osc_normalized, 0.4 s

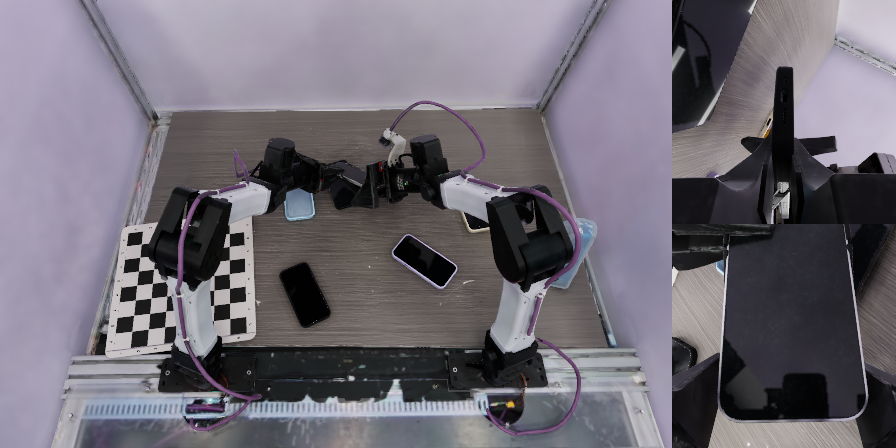R 397 -48 82, 35 78 -51, 59 -61 -53, 89. L 458 26 100, 62 -60 -51, 51 -19 84, 11. Camera -162 16 953, 48 1 -87, -1 -100 -2

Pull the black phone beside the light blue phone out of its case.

[0.040, -0.044, 0.095, 0.000, 0.000, 0.000, -0.99, -0.002, 0.003, 0.000, -0.005, 0.007, -0.009, 1.00]
